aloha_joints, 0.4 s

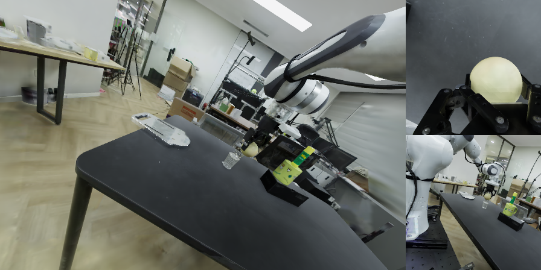R joints 55 59 -49 -75 46 115 -38, 684 282 139, 0 0 -100, -63 77 -1, 66. Camera 120 479 306, 93 2 -36, 20 -85 48
[0.960, 1.032, -0.849, -1.316, 0.800, 2.014, -0.658, 0.79]

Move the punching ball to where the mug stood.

[0.968, 1.021, -0.854, -1.329, 0.797, 2.013, -0.659, 1.00]
